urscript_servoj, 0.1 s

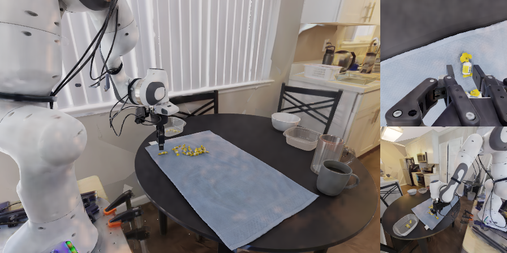R joints 30 15 3 -137 -2 151 58, 413 273 59, -1 -2 -100, 37 93 -2, 32. Camera 58 -499 528, 51 76 -40, 83 -55 0
servoj([0.5288, 0.2625, 0.0585, -2.3922, -0.0264, 2.6321, 1.0053])
rq_move(162)

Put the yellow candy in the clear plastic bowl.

servoj([0.5162, 0.2892, 0.0653, -2.3601, -0.0004, 2.6405, 0.9751])
